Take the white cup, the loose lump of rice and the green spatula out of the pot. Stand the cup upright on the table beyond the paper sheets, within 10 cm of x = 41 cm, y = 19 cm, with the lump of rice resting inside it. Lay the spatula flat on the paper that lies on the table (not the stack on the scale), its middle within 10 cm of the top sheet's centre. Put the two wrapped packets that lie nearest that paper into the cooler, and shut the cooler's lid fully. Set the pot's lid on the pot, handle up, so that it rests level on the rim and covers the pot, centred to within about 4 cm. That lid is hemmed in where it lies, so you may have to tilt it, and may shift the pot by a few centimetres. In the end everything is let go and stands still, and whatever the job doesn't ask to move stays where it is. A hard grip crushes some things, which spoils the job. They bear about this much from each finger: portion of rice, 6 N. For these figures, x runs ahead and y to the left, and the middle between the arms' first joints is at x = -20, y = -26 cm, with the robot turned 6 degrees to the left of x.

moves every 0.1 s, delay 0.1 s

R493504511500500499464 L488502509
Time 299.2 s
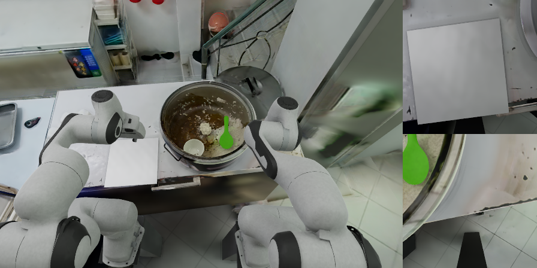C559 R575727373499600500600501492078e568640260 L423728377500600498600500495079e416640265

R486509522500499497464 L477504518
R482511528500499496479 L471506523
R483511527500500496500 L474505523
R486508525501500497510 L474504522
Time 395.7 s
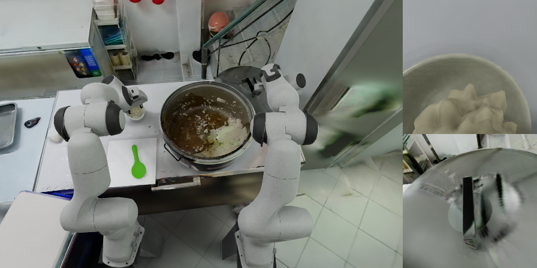C559 R598762482468580551595525520039e575671358 L412787459525596510590473536064e413667362

hold
L499498500500500499508
L500499500500500499508
L500500500500500500505
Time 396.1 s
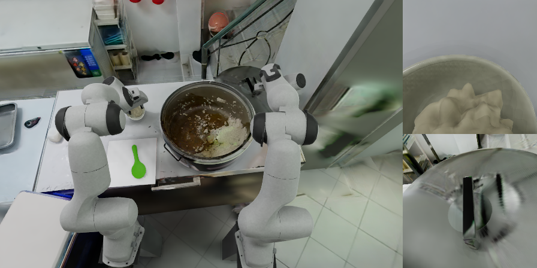C559 R598762482468580551595525520039e575671358 L412788460526596510589473536068e413668363

hold
hold
hold
L499490500
L500480500
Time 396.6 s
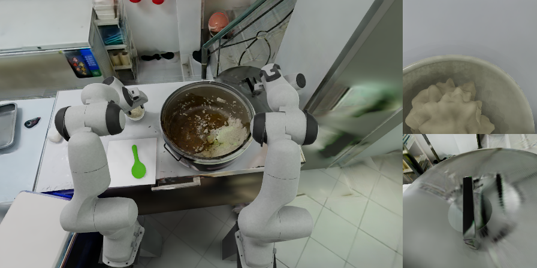C559 R598762482468580551595525520039e575671358 L412788460525596510589473536070e413667362

L499460497
L498450495
L491453482499500500508
L486462470499500500508
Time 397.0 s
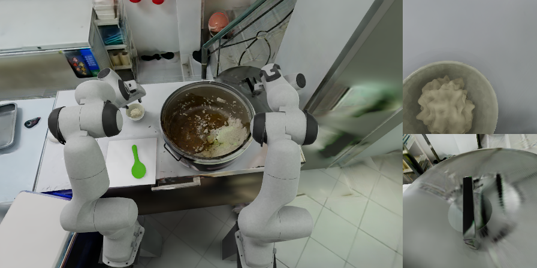C559 R598762482468580551595525520039e575671358 L412771459525596510589473536071e414659355

L481471462500500500506
L481471463
L482471464
L482472463
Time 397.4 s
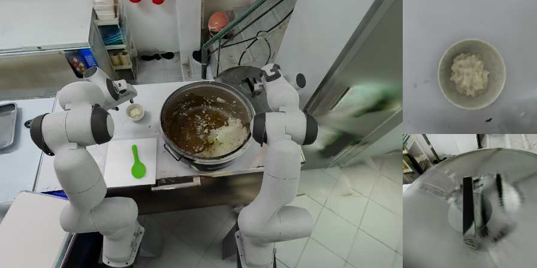C559 R598762482468580551595525520039e575671358 L404758445525596510589473536076e413648341

L490483478
L498495492
L503505503
L501503502
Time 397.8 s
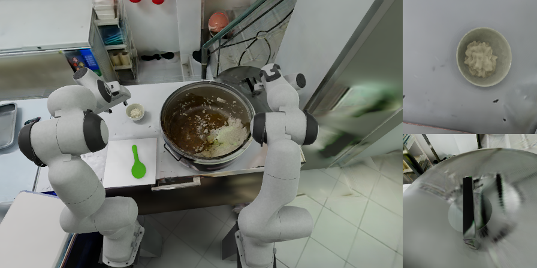C559 R598762482468580551595525520039e575671358 L401753437525596510589473536076e412643333

L499498501
hold
hold
hold
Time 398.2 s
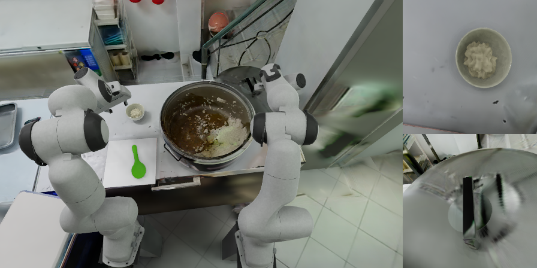C559 R598762482468580551595525520039e575671359 L400752437525596510589473536076e412643333

hold
R495507513503501503500
R490514526507501506500
R490517529508501506500
R492516528507502505500
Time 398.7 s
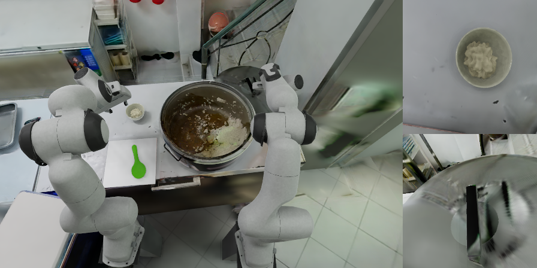C559 R595766488464575555593529520039e577676361 L400752437525596510589473536076e412643333

R490511529507502505500
R489512528507501505500
R490519526506501504500
R490518527506501504500
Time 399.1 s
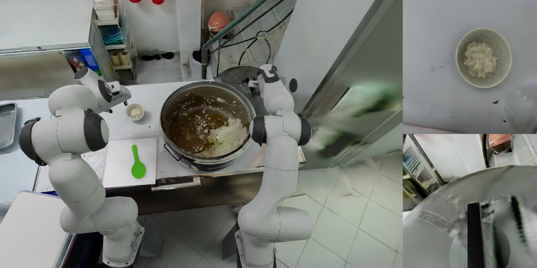C559 R591772498460568562591535521039e579689367 L400752437525596510589473536076e412643333

R490515525506502504500
R491517520503501502500
R494516514
R493514512
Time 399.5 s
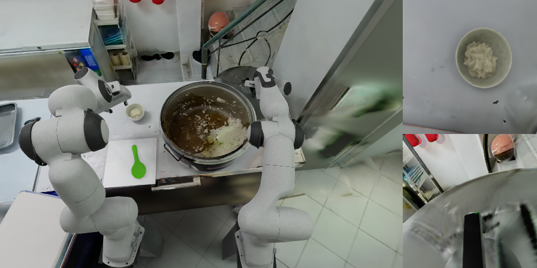C559 R587779507458562566590537522039e579704371 L400752437525596510589473536076e412643333

R494512510
R495509508501500500500
R497505506
R497505504
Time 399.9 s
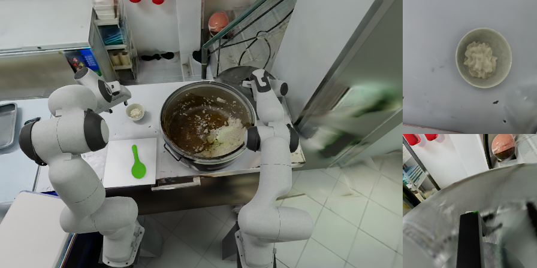C559 R585784511458562567590537522039e578715371 L400752437525596510589473536076e412643333

R497505504
R496506505
R496506505
R496505505
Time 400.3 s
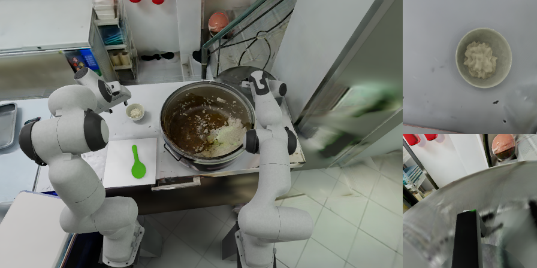C559 R584786512458561567590537522039e578720371 L400752437525596510589473536076e412643333

R497503503
R498501502
hold
R499499500500500500461
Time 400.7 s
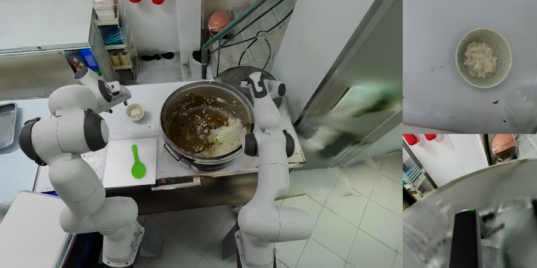C559 R584787513458561567590537522039e578725371 L400752437525596510589473536076e412643333

R499500500500500500461
R498500500500500500475
R499500500500500500480
R499500500500500500480
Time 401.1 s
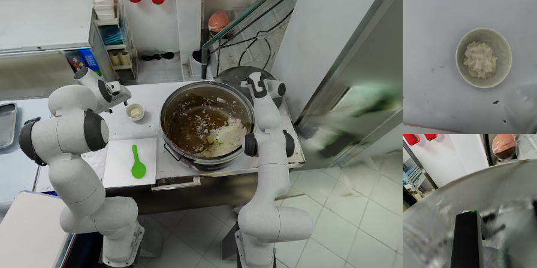C559 R584787513458561567590537522021e578725371 L400752437525596510589473536076e412643333

R499500500500500500480
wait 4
R499491499503496496490
R498482497506492492490
R498473497507490491490
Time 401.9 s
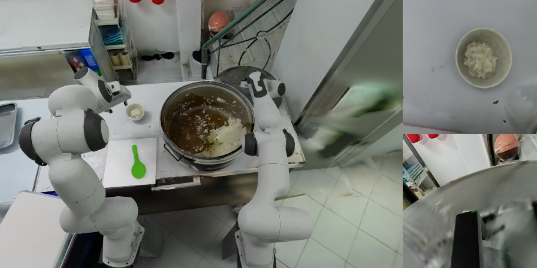C559 R583786513458562566590533527021e578723371 L400752437525596510589473536076e412643333

R499471497507491491490
R499474498507491492490
R498475498508491492490
R499473498508491492490
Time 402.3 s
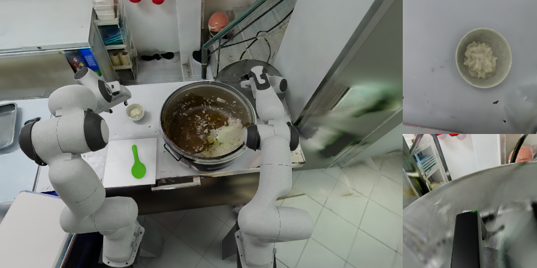C559 R582777511457561566589517542021e577709371 L400752437525596510589473536076e412643333

R499472498508491492490
R499472498508491492490
R498473498508490492490
R498473497507490492490
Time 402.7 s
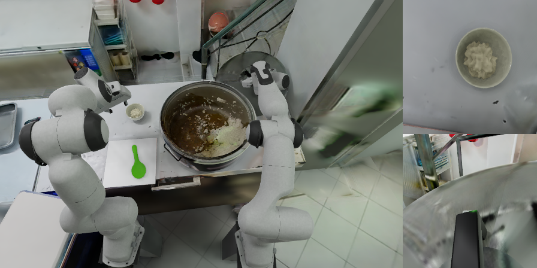C559 R581767510455560567583500555021e578700370 L400752437525596510589473536076e412643333

R498473497507490492490
R499470498507491492490
R499468499507491492490
R501460501505494495490
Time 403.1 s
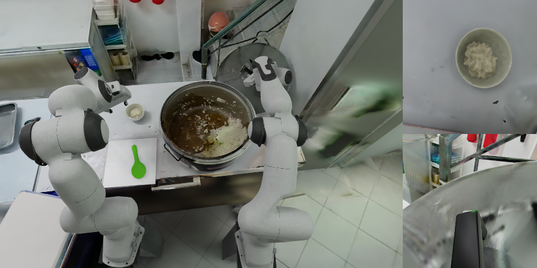C559 R580757509454559566574484566021e578692368 L400752437525596510589473536076e412643333

R503453502503497498490
R504449503
R504449503
R502448502
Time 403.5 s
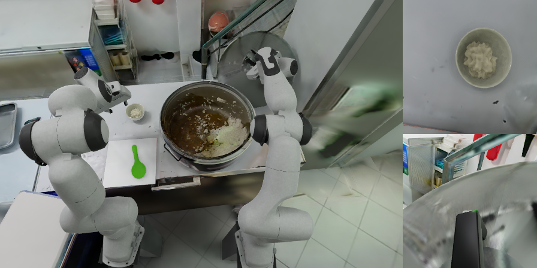C559 R581740510453558566570480568021e578684365 L400752437525596510589473536076e412643333

R501446502
R501443501
R501443501
R501444501
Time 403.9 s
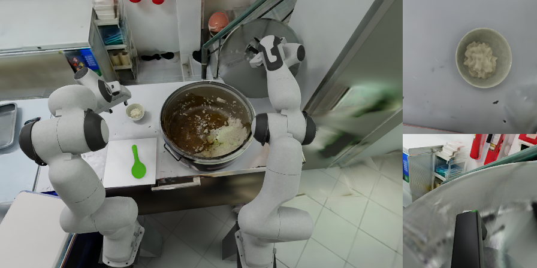C559 R581719510453558566570480568021e578678362 L400752437525596510589473536076e412643333

R500445501
R492460490497499501490
R484475479495498503490
R484488478496498502490
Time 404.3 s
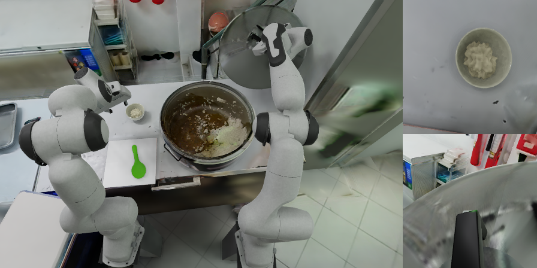C559 R579701508451559564570483570021e578673359 L400752437525596510589473536076e412643333

R485496479497499502490
R484505478496498503490
R480510474495498504490
R479506474496498503490
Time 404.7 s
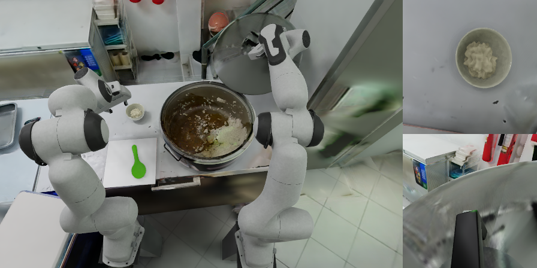C559 R571703498447562557568492573021e575663352 L400752437525596510589473536076e412643333

R480504474496498503490
R480506474496498503490
R480507474496498504490
R480505474496498504490
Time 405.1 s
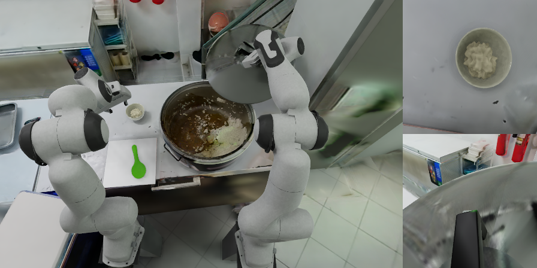C559 R563708487442564551566501575021e573656346 L400752437525596510589473536076e412643333

R480505475496497504490
R480505475495497503490
R480506475495498503490
R480505475495498503490
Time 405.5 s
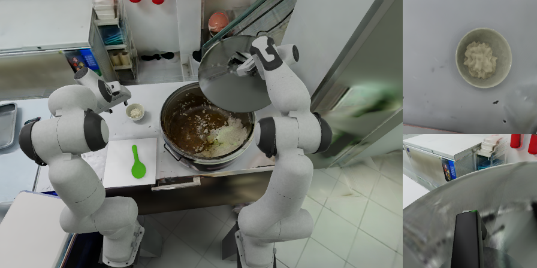C559 R554713476437565543563510577021e572651340 L400752437525596510589473536076e412643333

R479505475496498504490
R480506475496498504490
R480506475496498504490
R479505475495497504490
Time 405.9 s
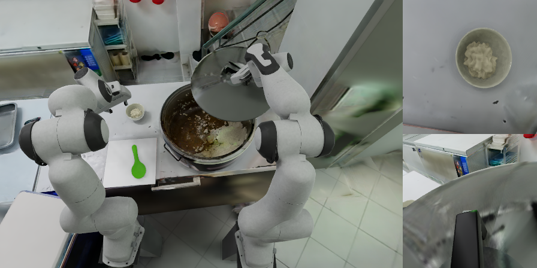C559 R545718463432565535560521577021e570647334 L400752437525596510589473536076e412643333

R479504475495497504490
R480505476495498504490
R480505475496498504490
R479504475496498503490
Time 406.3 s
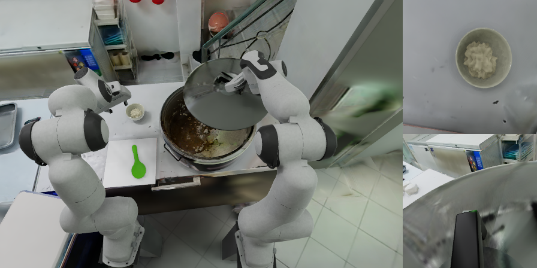C559 R537722454428564528556529577021e569644330 L400752437525596510589473536076e412643333

R479504475496498503490
R479501475497498503490
R478500474498497502490
R479499475499497502490
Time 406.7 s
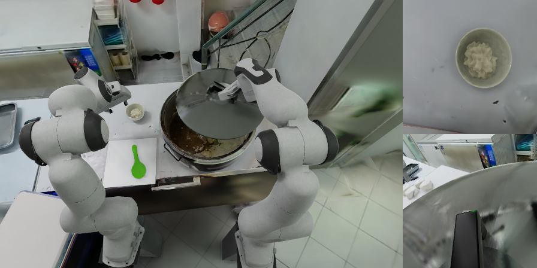C559 R529726443425562522552536577021e568642325 L400752437525596510589473536076e412643333

R478497474
R479496476501499501490
R481495478501498500490
R486494486
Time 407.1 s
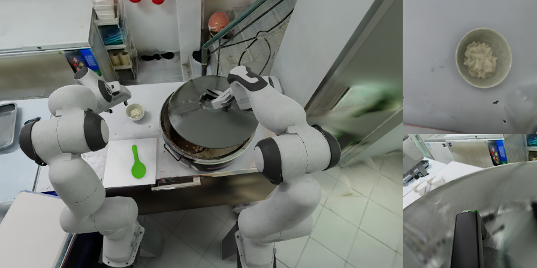C559 R520727431424562519550538578021e567639319 L400752437525596510589473536076e412643333

R493502494
R495507497
R495509497
R494505499
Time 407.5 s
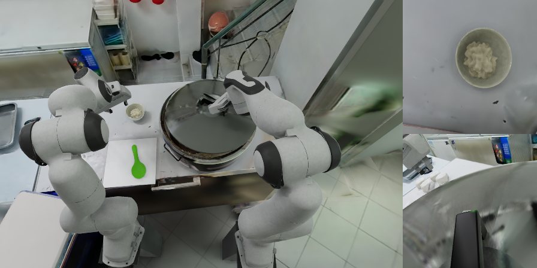C559 R517731427424562518549538579021e566638317 L400752437525596510589473536076e412643333

R496501500
R496500500
R496501500
R496502500501499500490
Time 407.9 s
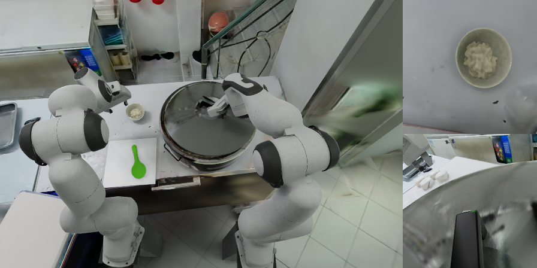C559 R516733426424562518549537579021e565639318 L400752437525596510589473536076e412643333

R496503499
R497501500
R497498502
R498496502
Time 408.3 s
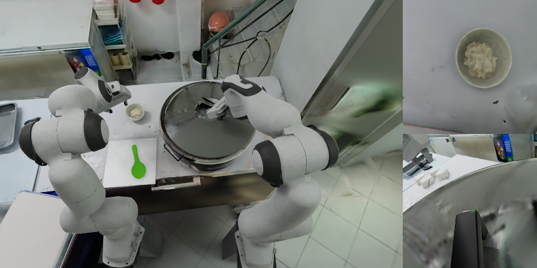C559 R515735425424562518548537579021e565639318 L400752437525596510589473536076e412643333

R498496502
R498496502
R498496502
R498496503
R499497502
hold
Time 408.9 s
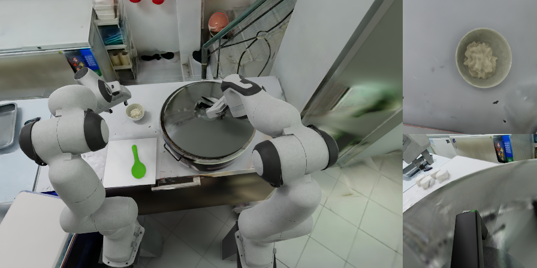C559 R515735426424562518548537579021e565639318 L400752437525596510589473536076e412643333

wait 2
R500499500500500500514
R500498500500500500513
R507491498500500500513
R515487495
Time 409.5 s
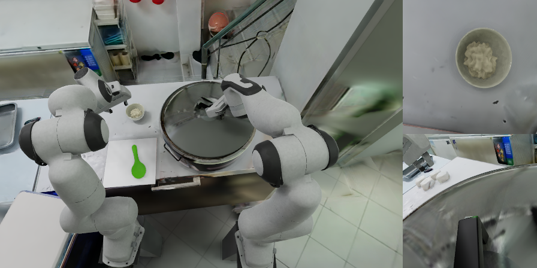C559 R515732426423561518548537580034e566638316 L400752437525596510589473536076e412643333

R520477493
R518468494
R516459494499499499540
R516458495499499499540
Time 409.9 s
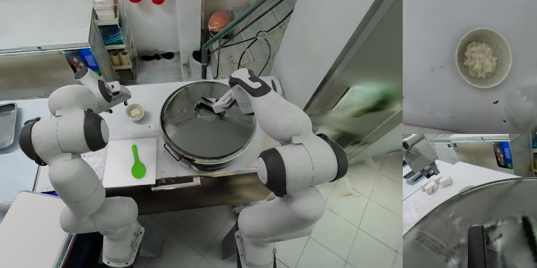C559 R522720424423561518548537580040e567636309 L400752437525596510589473536076e412643333

R517458496499500500532
R516458496499500500510
R510478496
R504497499
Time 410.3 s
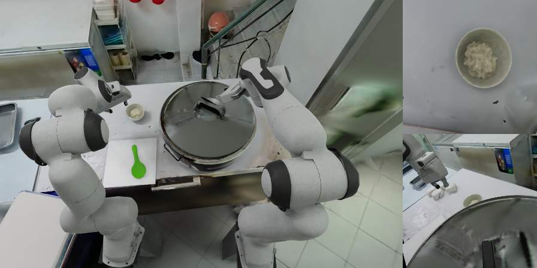C559 R528700422423561518548537580077e569634300 L400752437525596510589473536076e412643333

R499510501
R499506502
hold
R500503500
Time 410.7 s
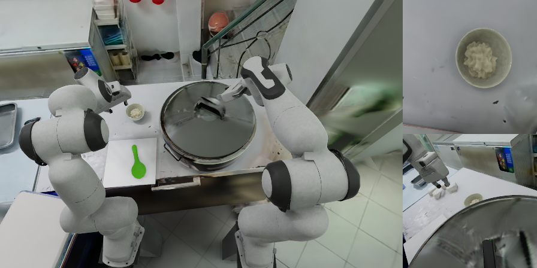C559 R528702422423561517548537580077e569634299 L400752437525596510589473536076e412643333

R500504500
hold
hold
hold
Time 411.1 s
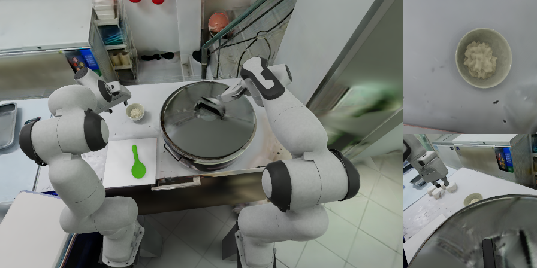C559 R528702422423562517548537579077e569634299 L400752437525596510589473536076e412643333

hold
hold
hold
hold
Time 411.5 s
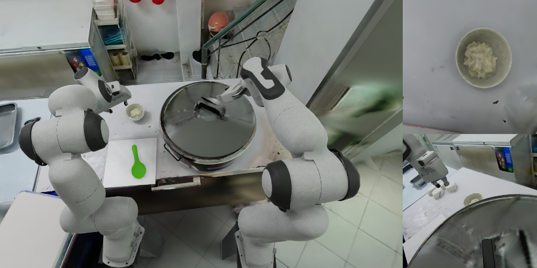C559 R528702422423562517548537579077e569634299 L400752437525596510589473536076e412643333

hold
hold
hold
hold
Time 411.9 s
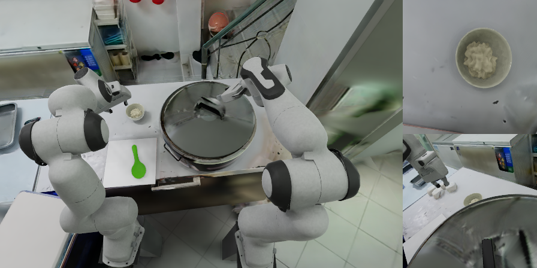C559 R528702422423562517548537579077e569634300 L400752437525596510589473536076e412643333

hold
hold
hold
hold
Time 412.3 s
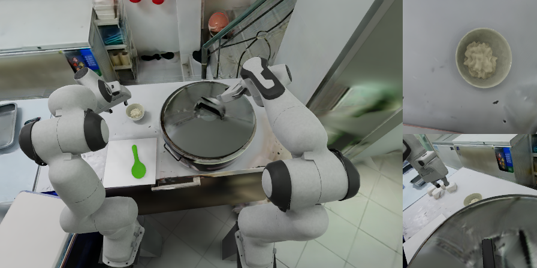C559 R528702422423562517548537579077e569634300 L400752437525596510589473536076e412643333

done
